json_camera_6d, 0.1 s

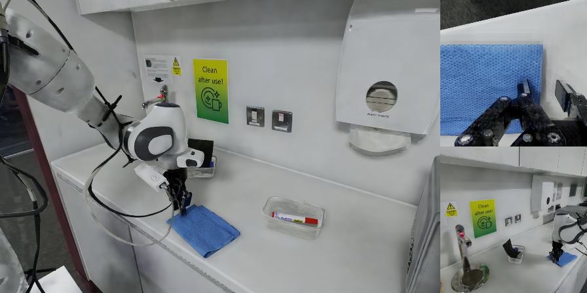R -130 201 828, 3 92 39, -65 -28 71, 37. Camera 539, -3 -92 -40
{"arm": {"position": [-0.130, 0.201, 0.828], "rotation": [-0.763, 0.278, -0.583, -0.645, -0.282, 0.710], "gripper": 0.037}}

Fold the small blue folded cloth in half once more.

{"arm": {"position": [-0.129, 0.207, 0.826], "rotation": [-0.758, 0.281, -0.589, -0.651, -0.280, 0.705], "gripper": 0.000}}
